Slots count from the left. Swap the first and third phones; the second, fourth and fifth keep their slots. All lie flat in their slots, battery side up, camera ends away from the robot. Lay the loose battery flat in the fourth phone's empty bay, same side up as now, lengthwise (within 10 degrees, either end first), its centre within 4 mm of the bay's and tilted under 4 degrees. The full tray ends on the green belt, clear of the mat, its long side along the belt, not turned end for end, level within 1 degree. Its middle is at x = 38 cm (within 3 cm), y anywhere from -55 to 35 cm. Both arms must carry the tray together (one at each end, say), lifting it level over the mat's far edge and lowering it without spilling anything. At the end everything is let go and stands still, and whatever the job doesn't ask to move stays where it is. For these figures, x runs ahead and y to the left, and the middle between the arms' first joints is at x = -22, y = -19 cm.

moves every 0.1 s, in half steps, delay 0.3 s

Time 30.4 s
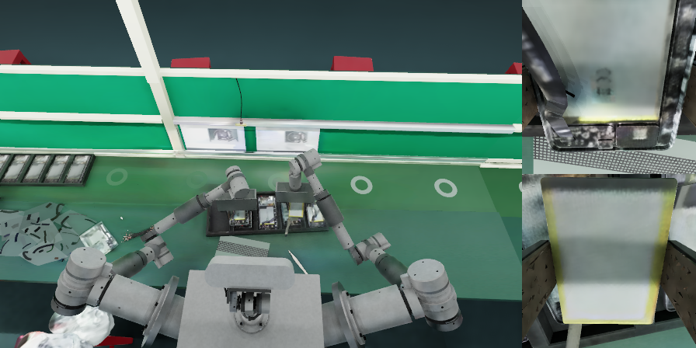C556 R531792402510600502599490491059e578755339 L470791392499600495600501503076e401752352

R490510498497486507500 L475512503
R492516499499492504500 L487510501
R493518497 L492506499
R495514496 L496504499
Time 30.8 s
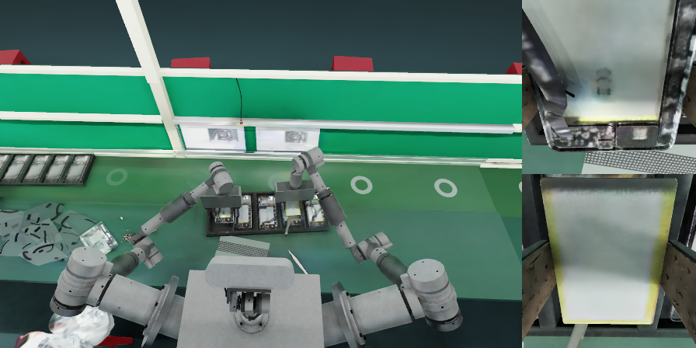C556 R527791402501600501600499509059e579755340 L457792394499600493600502503076e392753351

R498510499
R500504500
hold
hold
